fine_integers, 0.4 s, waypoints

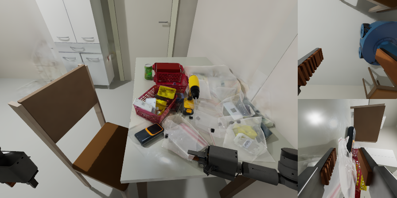R 404 -172 64, 40 87 -28, 11 25 96, 28. L 289 420 81, -9 2 -100, -2 -100 -2, 68. Base. Camera 144 1 575, 77 1 -64, 1 -100 0
40386,-17219,6384,4930,22657,17042,2765,28915,41976,8060,-31168,283,1454,6800,0,0,0

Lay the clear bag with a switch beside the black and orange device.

40398,-17266,7393,4858,22631,17181,1230,28922,41971,8057,-31169,275,1470,6800,0,0,6
